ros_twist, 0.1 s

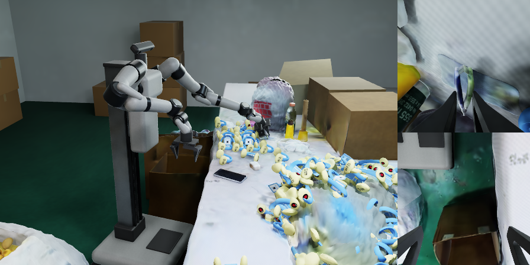R 293 -169 135, -3 2 -100, 100 2 -3, 89. L 548 551 35, 37 42 -83, -90 -5 -43, 16. Camera 881 -1586 820, -33 88 -34, 94 35 0

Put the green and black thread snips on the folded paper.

right_twist: {linear: {x: 0.000, y: 0.000, z: 0.000}, angular: {x: 0.00, y: 0.00, z: 0.00}}
right_gripper: {position: 0.089}
left_twist: {linear: {x: -0.001, y: 0.002, z: -0.006}, angular: {x: 0.00, y: 0.00, z: 0.00}}
left_gripper: {position: 0.010}
